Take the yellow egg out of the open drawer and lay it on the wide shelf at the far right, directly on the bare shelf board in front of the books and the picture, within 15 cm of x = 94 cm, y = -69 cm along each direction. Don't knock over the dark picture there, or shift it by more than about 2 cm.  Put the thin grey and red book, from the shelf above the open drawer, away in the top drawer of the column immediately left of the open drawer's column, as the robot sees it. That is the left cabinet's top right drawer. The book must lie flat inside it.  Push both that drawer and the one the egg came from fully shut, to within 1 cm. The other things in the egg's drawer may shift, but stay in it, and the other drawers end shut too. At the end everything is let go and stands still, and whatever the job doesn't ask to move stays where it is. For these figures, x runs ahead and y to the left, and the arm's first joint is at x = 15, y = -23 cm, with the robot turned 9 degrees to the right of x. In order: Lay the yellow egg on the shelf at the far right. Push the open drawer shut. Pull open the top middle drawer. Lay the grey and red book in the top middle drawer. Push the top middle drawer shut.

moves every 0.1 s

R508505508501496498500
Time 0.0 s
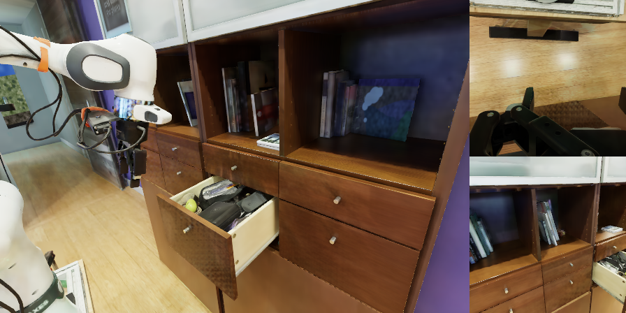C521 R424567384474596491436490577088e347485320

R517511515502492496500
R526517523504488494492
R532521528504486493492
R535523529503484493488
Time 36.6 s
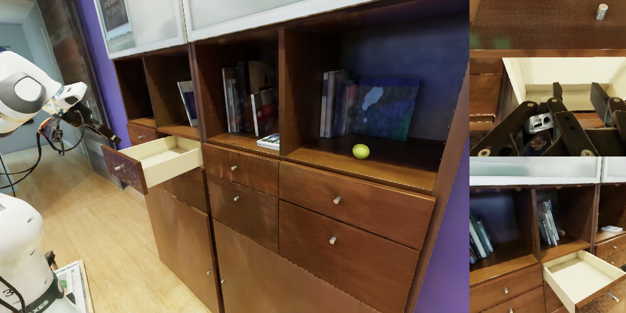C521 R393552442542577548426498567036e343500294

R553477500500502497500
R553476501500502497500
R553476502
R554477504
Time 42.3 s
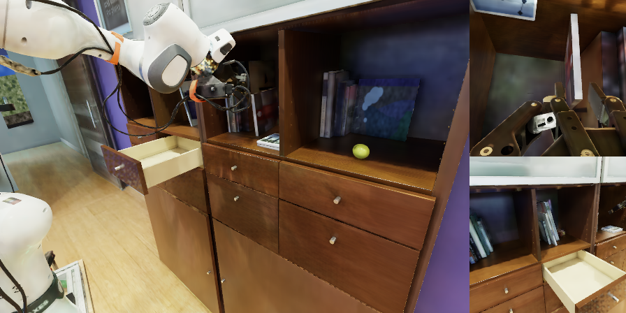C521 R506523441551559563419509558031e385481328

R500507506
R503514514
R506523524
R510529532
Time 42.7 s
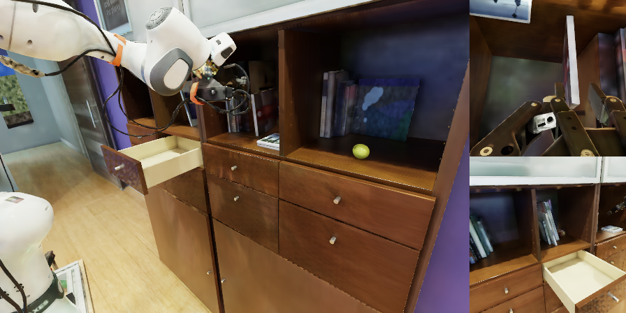C521 R506526444550559563419507558031e387481330

R516529537
R520525538499500497500
R520514529499500496500
R522507526498500495500
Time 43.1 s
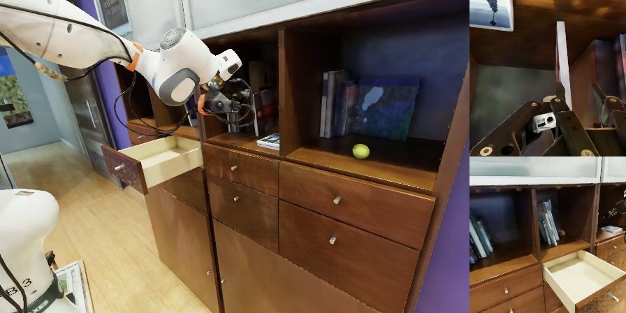C521 R508534453549559564418505557031e390481341

R521502523498500495500
R520500521498500496500
R518499520498500496500
R515499519497500496500
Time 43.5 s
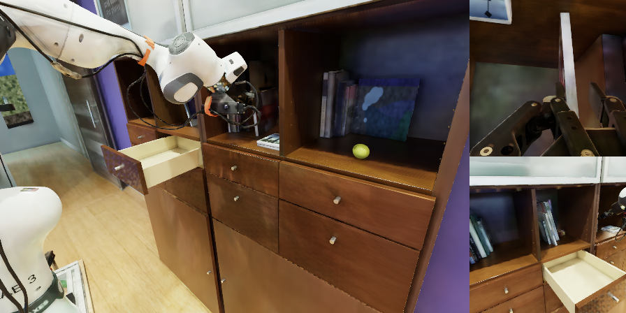C521 R512535458550558564419505558031e390481352

R513499517497500496500
R511500515497499497500
R511502513497499498500
R512502511498499498500
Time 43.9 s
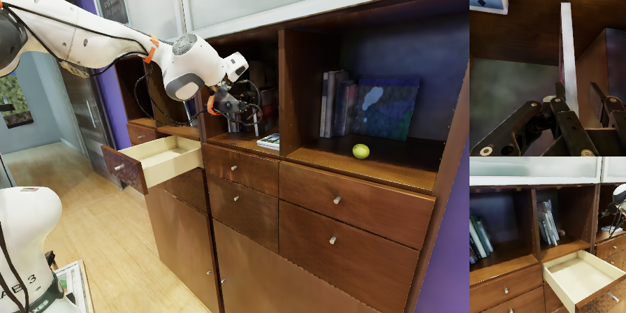C521 R514535461551558563419507559031e388482360

R511502510
R509503510
R507503510
R505502508
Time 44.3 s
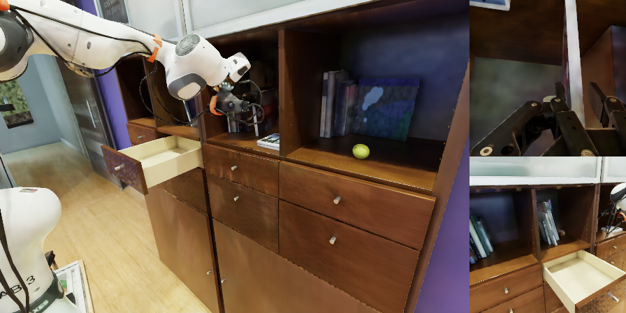C521 R516536462552558563420508559031e387483364

R504502507
R503501506
R503501506
R502501505
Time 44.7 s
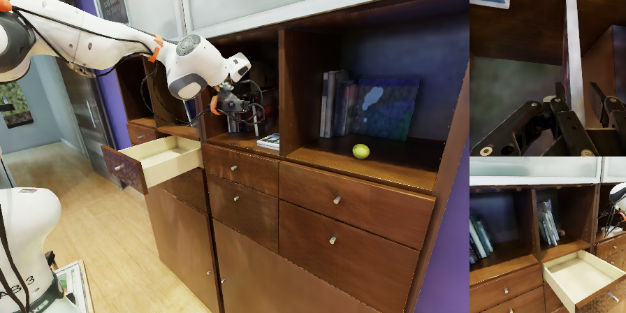C521 R517536463552558563419508559031e387483365

R502501504
R502501503
R501501502
hold
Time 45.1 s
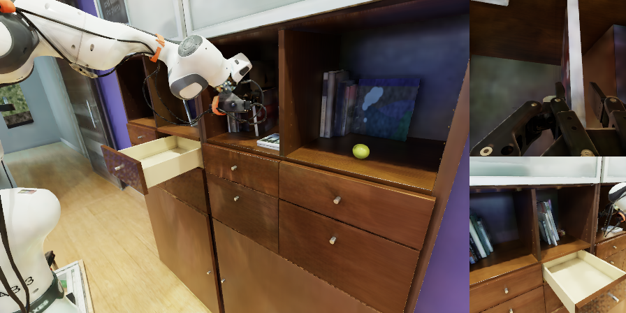C521 R517536464551558563419509558031e387484367

R500500500500500500469
R500499500500500500469
R499499499500500500471
R499499499500500501482
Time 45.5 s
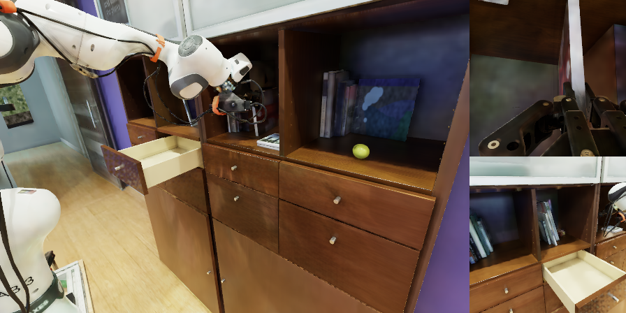C521 R517536464551558563419510558014e387484367

R499500499500500501487
R499500499500500501487
R499500499500500500487
hold
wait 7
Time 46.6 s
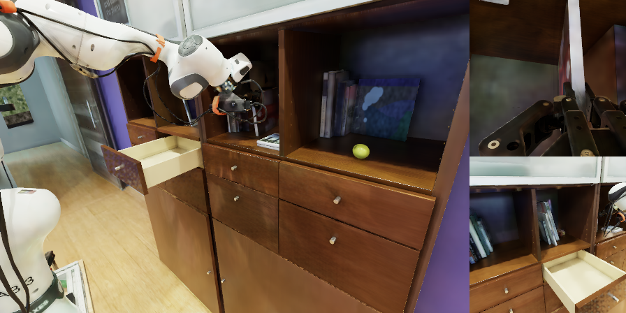C521 R517536464551558563419510557014e387484367

R494498493501501502490
R489496487502502503490
R484493480503504504490
R482492482504504503490
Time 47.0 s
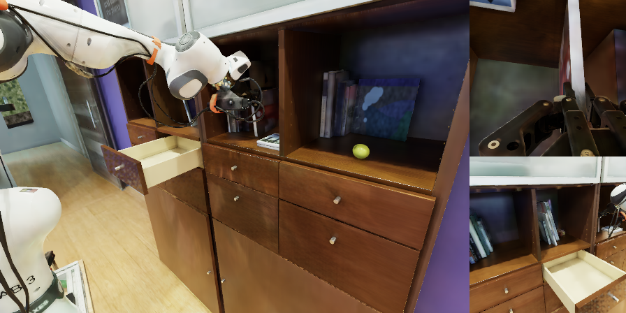C521 R516535461552561560420510560014e388483362

R478492481505503504490
R478492486506502504490
R474488481506503504490
R470483476506505504490
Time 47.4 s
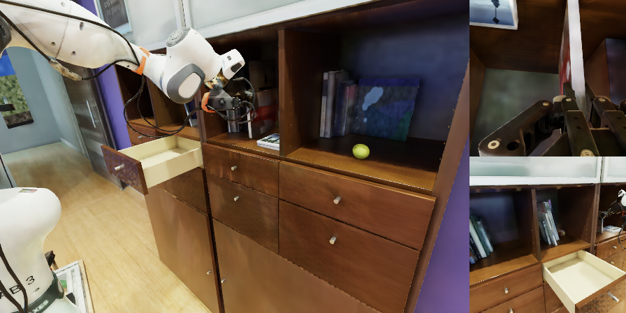C521 R511535455552563558423506563014e390481347

R468478472504506505490
R466476469503506506490
R466474468500505507490
R467474467497504508490
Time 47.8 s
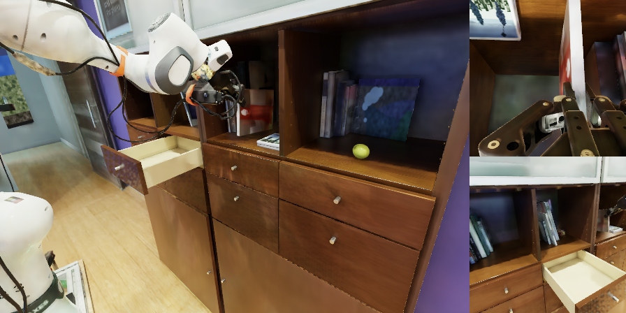C521 R503529446552566554426502567014e386480333

R468473468494502510490
R469473469492501511490
R471472471489501512490
R473470473487502513490
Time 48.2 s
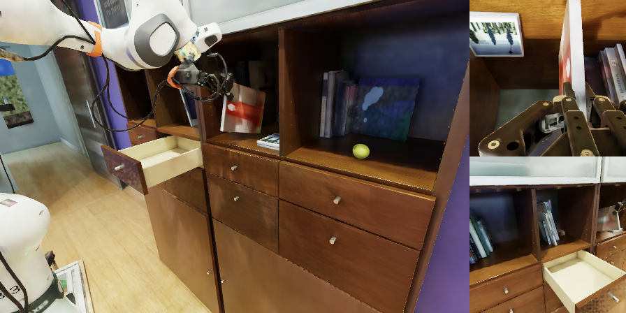C521 R493522436543577547426500567014e381481323

R476470475485502514490
R478470478484502515490
R480471480483502516490
R480471484483501517490
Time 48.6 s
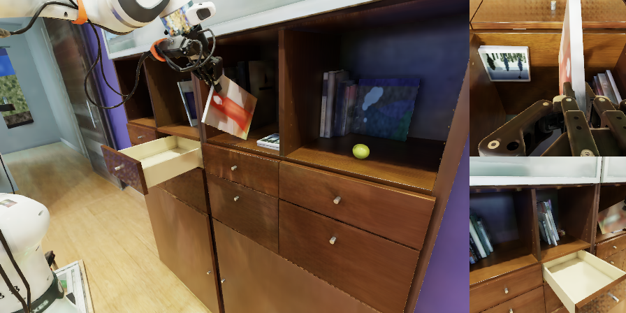C521 R484514425531589532427500568014e380481323

R479472489484501516490
R478473494486499514490
R484479502490498510490
R489484508494498507490
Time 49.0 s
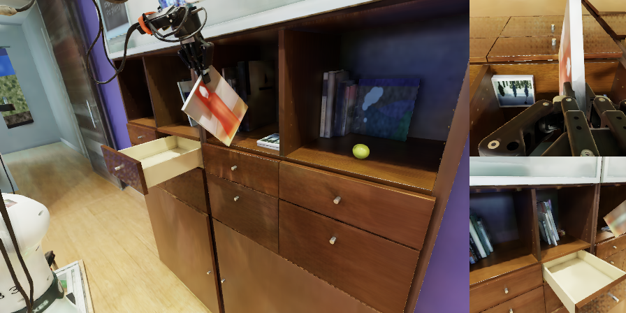C521 R478508418519596519429501570014e381480328

R493489511496497505490
R493491511497497504490
R493492511498497504490
R495493513499497503490
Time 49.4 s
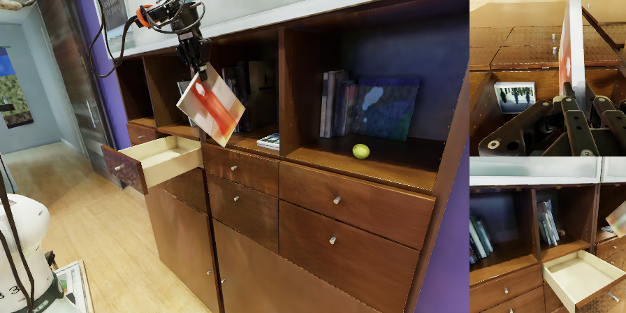C521 R476506416516598514429502571014e382480331

R496494514501497502490
R497495515501497502490
R497496515501497502490
R497496515501497502490
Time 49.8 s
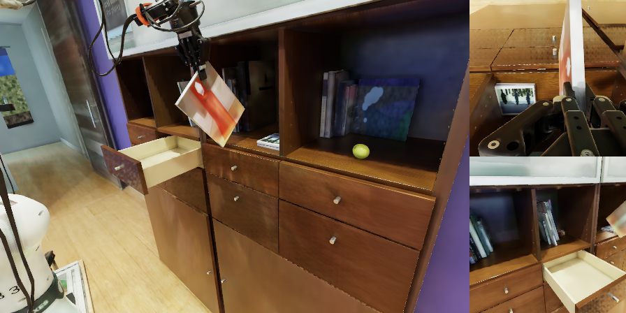C521 R476506416516598514429501570014e382480332

R498496516502497502490
R499497513501497501490
R500498509
R501499504
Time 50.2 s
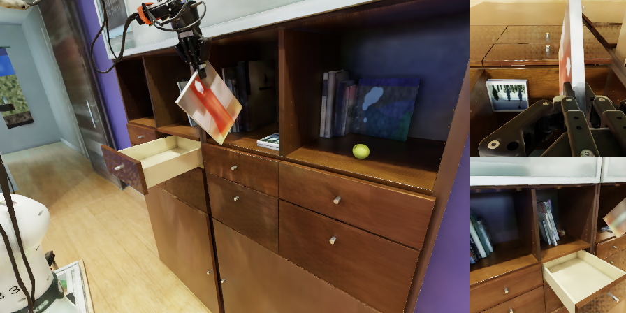C521 R476505420514598515427500568014e383479335

hold
R500499498
R500500497
R500500497
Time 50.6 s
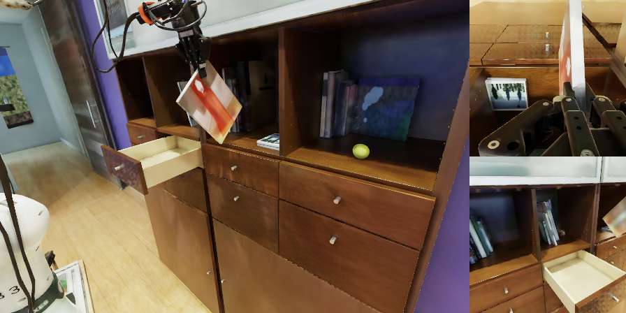C521 R476505421514598515427500568014e383479336

R500501497
R500501497
R499501498
hold
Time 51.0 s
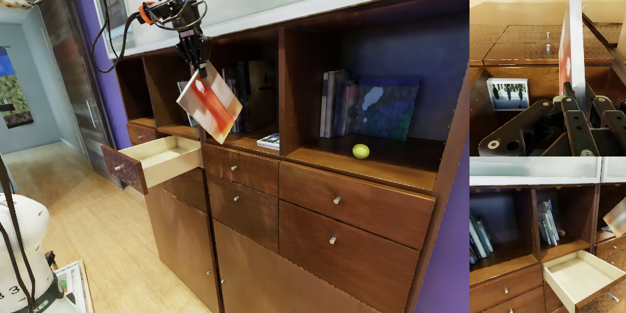C521 R476504420514598515427500569014e383479335

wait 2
R489501493499498499490
R480501486498496498490
R469501478496494496490
R463501471495492494490
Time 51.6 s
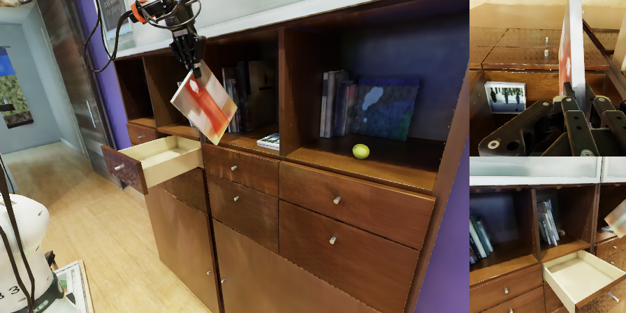C521 R471504417514598514424502565014e381480331

R459501468494491492490
R458502467494491492490
R457504471494490490490
R457506475493488489490
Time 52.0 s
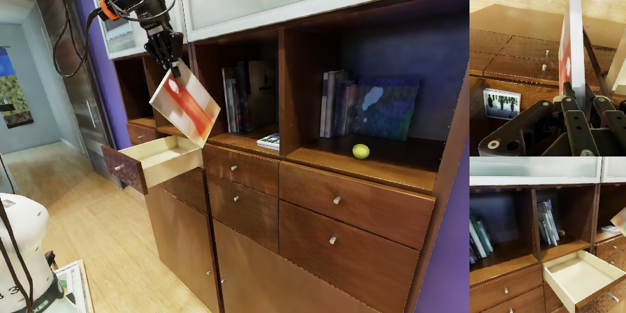C521 R458503410519598510419510557014e375482319

R458508488491486487490
R459509498489484485490
R463510511488483484490
R467511520488482483490
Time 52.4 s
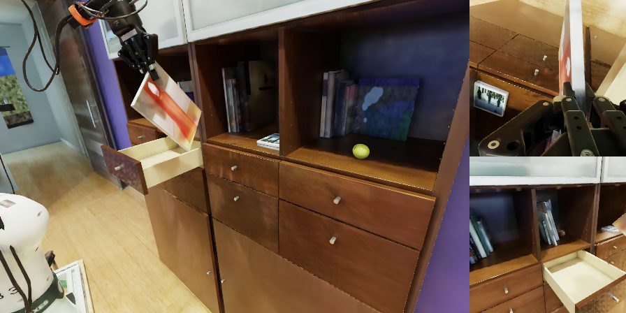C521 R444504410529596505412524541014e370484311

R471510526488482483490
R473508530489482482490
R475506532490481482490
R475505534491481482490
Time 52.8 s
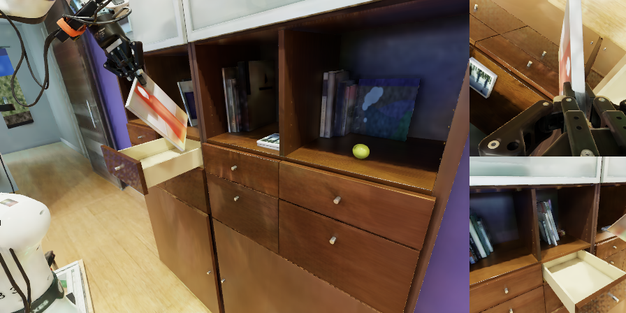C521 R432507418541591500411541521014e368484311

R476504535491481482490
R476504536491481482490
R476503537490481482490
R476503538490480482490
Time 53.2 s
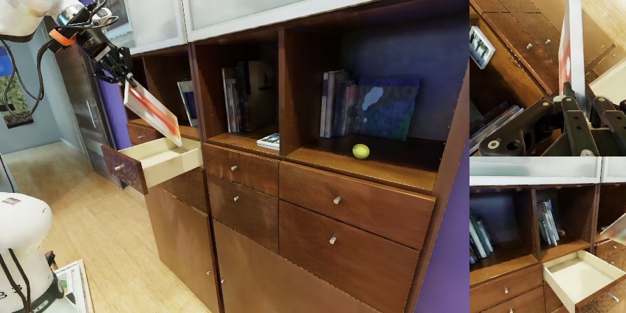C521 R422509426554584500416554500014e367484313

R476504539490481482490
R476506539491482483490
R478509540492483484490
R479511540493485485490
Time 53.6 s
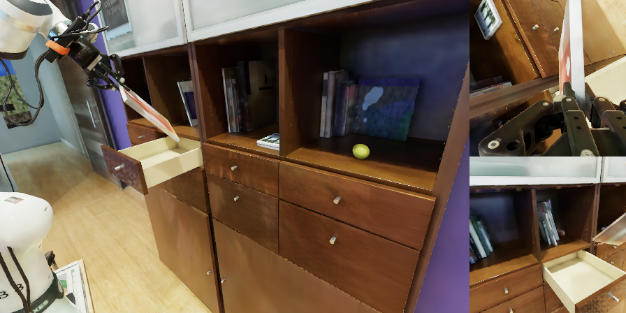C521 R413512436564576502425564480014e367482317

R481515541494486486490
R481517541495487487490
R482519541496489488490
R482520540497490488490
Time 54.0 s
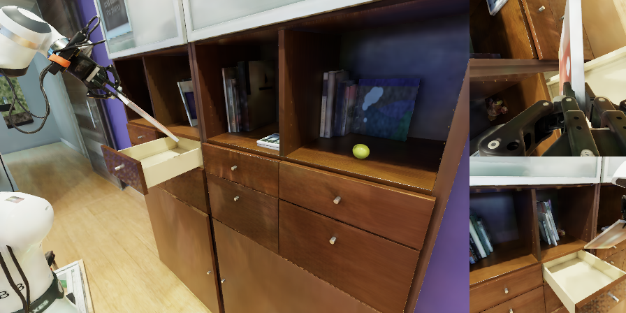C521 R405519446571570505435568467014e366481324

R482521540498491489490
R482523541499492489490
R481523541499492490490
R481524541500493490490
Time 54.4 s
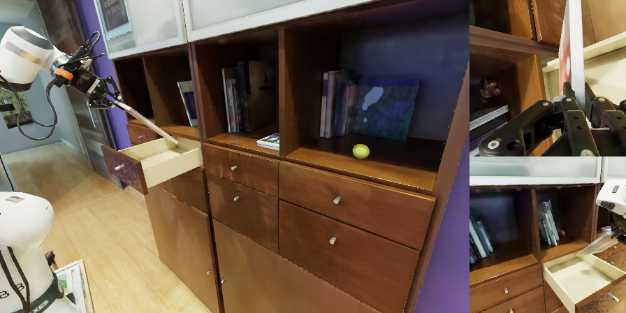C521 R399527455575565508443570458014e366479332

R483525542500493490490
R484525543501493490490
R491526543502494491490
R496527543502495492490
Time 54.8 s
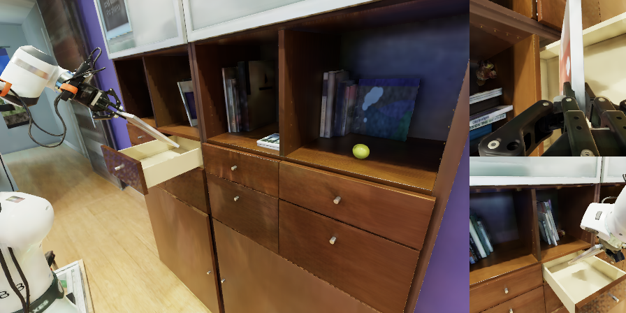C521 R395537464579560510451573452014e366479341

R505528542503496493490
R511529541504497494490
R517529539505498495490
R522529538506499496490
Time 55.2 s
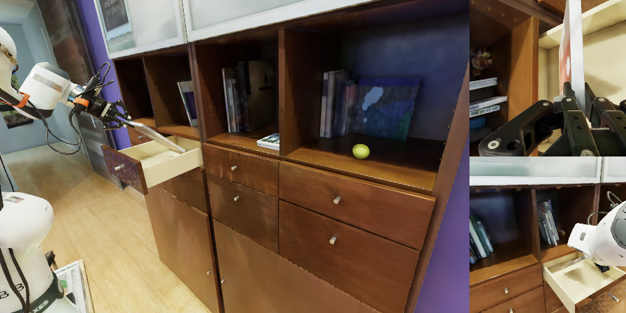C521 R397548473581557512455575451014e368479351

R524528537506499496490
R525528537506499496490
R523527536506499496490
R521526535506499496490
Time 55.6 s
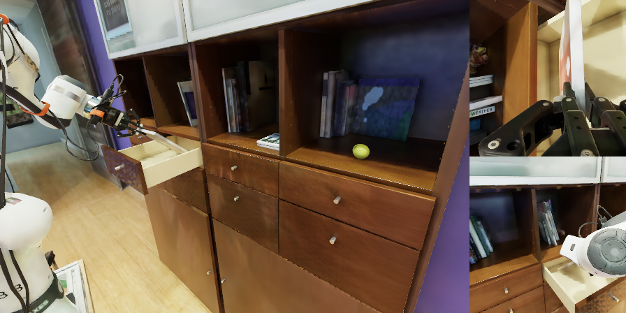C521 R405558480582555513456577453014e370481360

R514522529507499495490
R509519523508499495490
R503515517507498495490
R500513513507498496490
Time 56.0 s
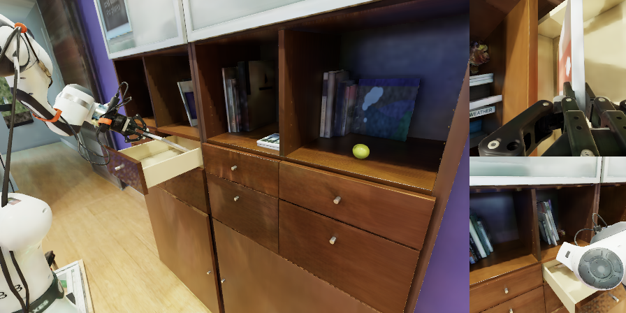C521 R408563484585551515459580457014e371482365

R500509511503498499514
R500506510500498502511
R498511508497498504517
R497517506495498506509
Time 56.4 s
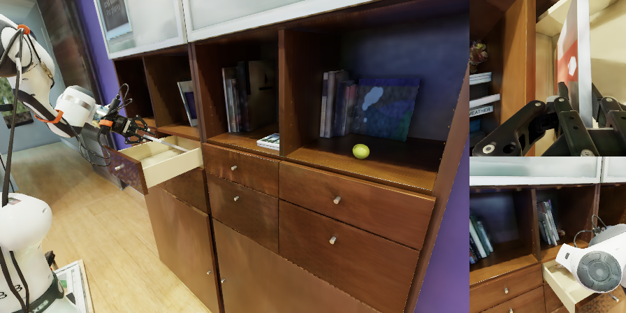C521 R408564484584552514458580456028e371482366

R496526504493498508514
R495532503491498510509
R495535503491498511514
R496536504491498510506
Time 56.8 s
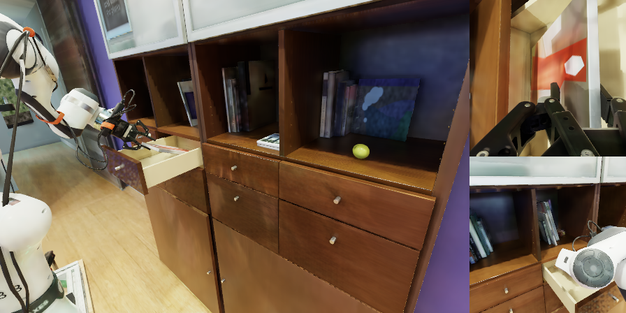C521 R406573482579560510452571449043e372483369

R498535506491498509510
R498534507492498509505
R498531507492499509509
R497528506492499509500
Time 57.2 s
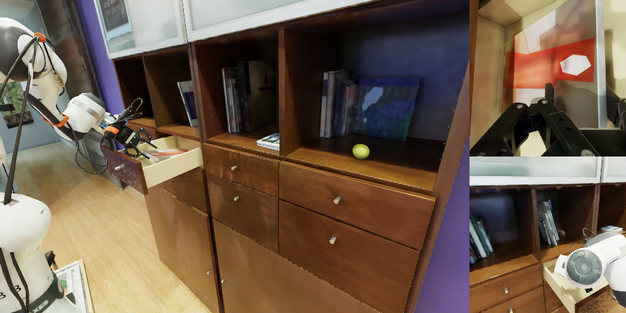C521 R405582481574568504446562443053e373484372

R496520505493499508505
R495514504494498507500
R494502502497498505500
R493494501499498503500
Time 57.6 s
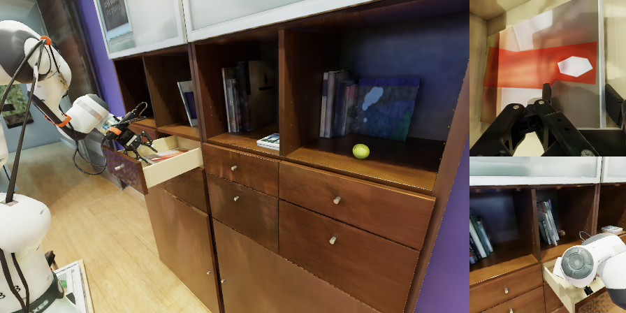C521 R404585481569572499442555440057e374485374

R493478500
R493465497
R493458496
R494457494
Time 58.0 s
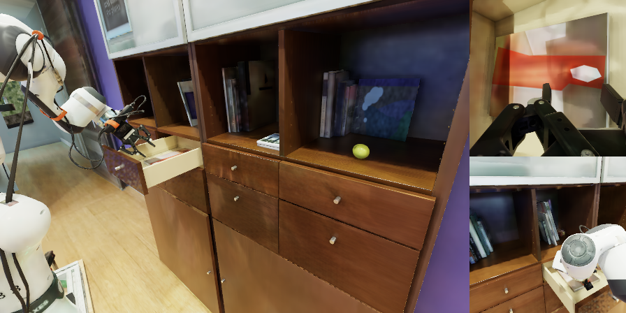C521 R403577481568573501442555440057e373484371

R495471494
R496486495
R497497496
R497503497
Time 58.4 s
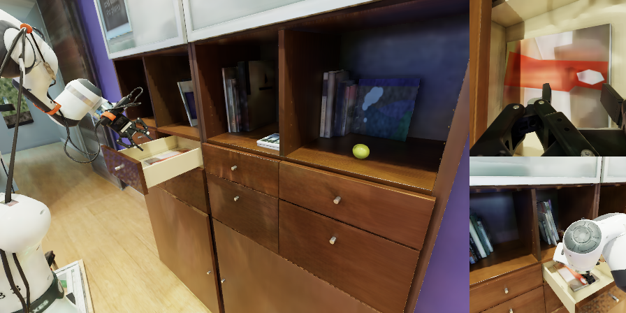C521 R402571480568573501442555440057e372483367

R497503498
R498503498
R498503499
R499503499
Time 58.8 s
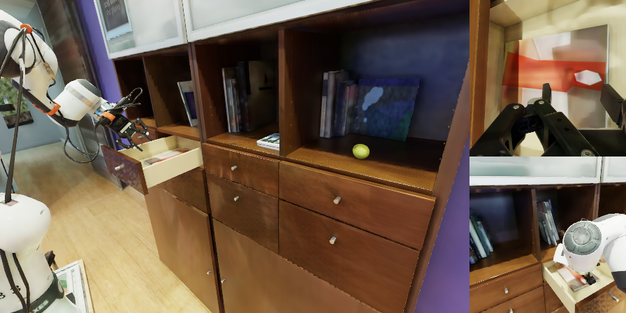C521 R402571480568573501442555439057e372483367

hold
hold
hold
hold
hold
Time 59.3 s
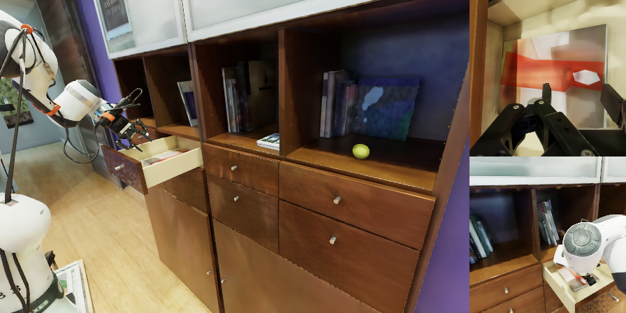C521 R401572480568573501443554439057e372483367

R497488498500500500487
R493476495500500500487
R485463488500500500473
R479453483500500500484
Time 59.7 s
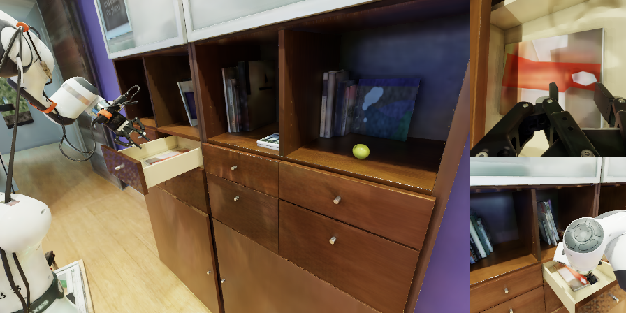C521 R399567478568573500442554439039e371482365

R473459476501500500477
R470469471501499500487
R469483467500499500489
R470493463500499500495
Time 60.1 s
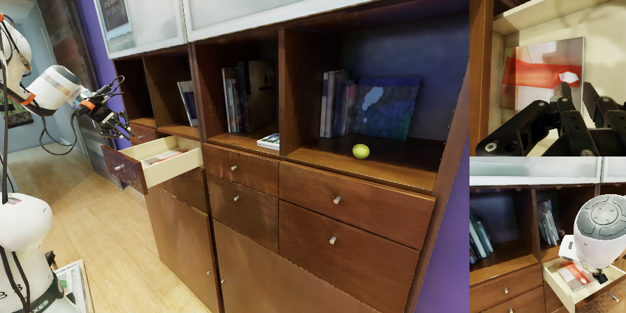C521 R389559471568573500442554439018e368480357

R471497462500500499491
R471498461
R471498461502501499491
R471498461503501499495
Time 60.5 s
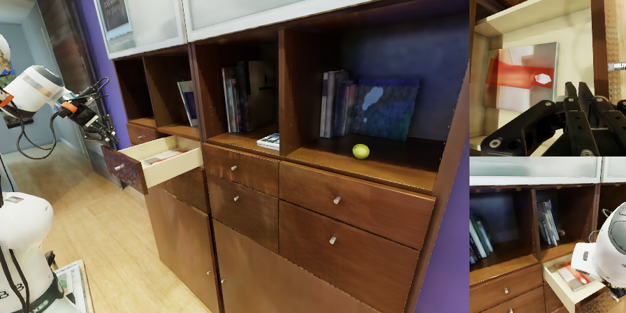C521 R379559461568573499443553437008e366479350

R472503462503501499492
R474508463503501499500
R481521471503501499495
R488531479503501499500
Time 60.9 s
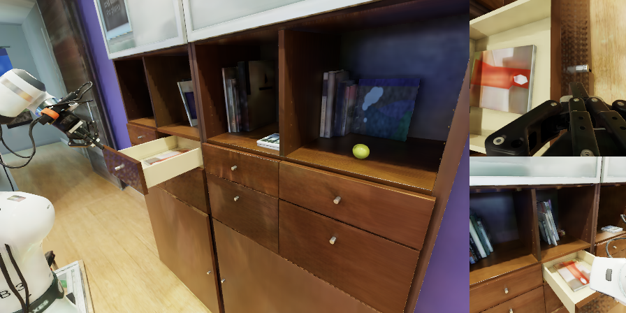C521 R370563451569573500443553437001e364479345

R498539490
R503544500503501500500
R512536512503501501499
R518526523503500500499
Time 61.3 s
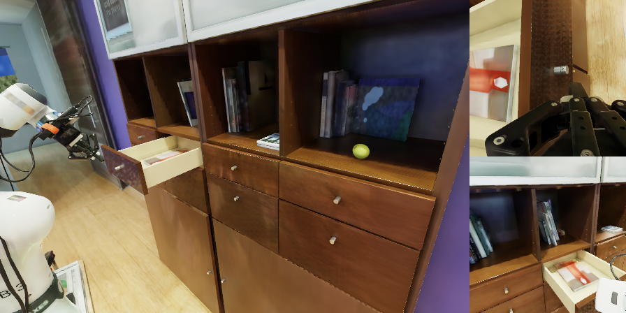C521 R370574448569573498443553437001e364479346

R526514532503500500499
R529507537503500500499
R532502542503500501499
R532500546503500501499
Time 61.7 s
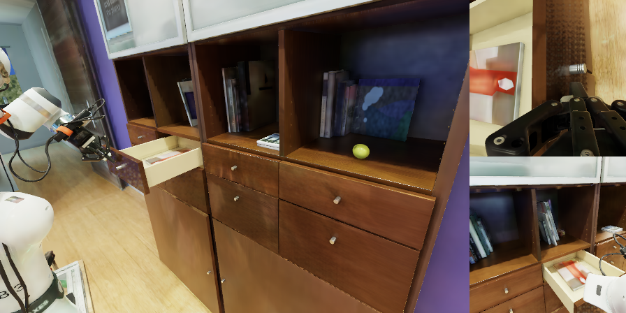C521 R378577454569573498442553438001e366479352

R536499550503499500499
R539499553502498500499
R540499555502498500499
R540499555
